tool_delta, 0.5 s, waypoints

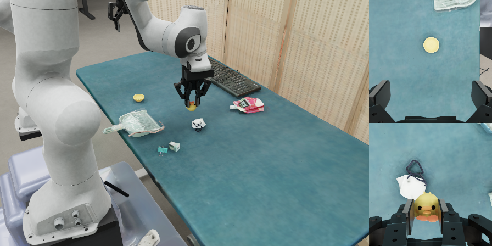R 28 567 941, 0 100 1, -96 1 -29, 25. L -205 365 1147, 2 100 -2, -89 1 -46, 85. Camera 677, 0 57 82, 100 0 0

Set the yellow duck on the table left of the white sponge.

R433497548500500500475
